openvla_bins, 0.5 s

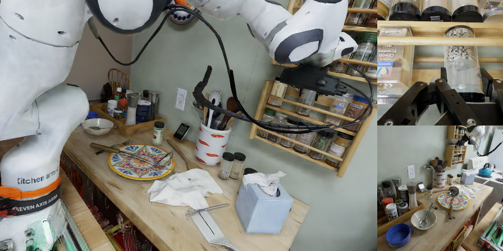R 405 -102 728, 33 51 79, -76 -36 55, 46. Camera 508, 17 -91 -37

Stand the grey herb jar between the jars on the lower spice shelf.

125 128 124 129 129 128 218
